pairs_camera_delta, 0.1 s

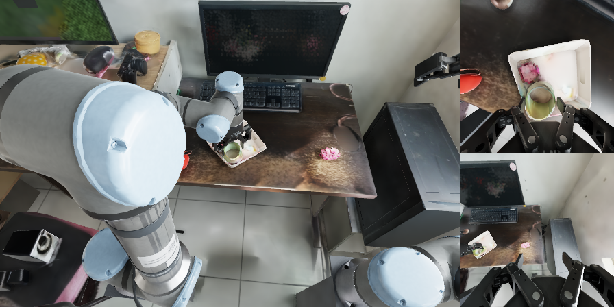R 455 -154 538, 9 12 99, 99 8 -10, 88. L 8 -15 908, 3 57 82, 93 -32 18, 74. Camera 790, -4 -56 -83

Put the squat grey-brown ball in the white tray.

L: position x=-24 y=-33 z=-2 rotation rx=+0.5 ry=+1.3 rz=+1.8 grip=+8
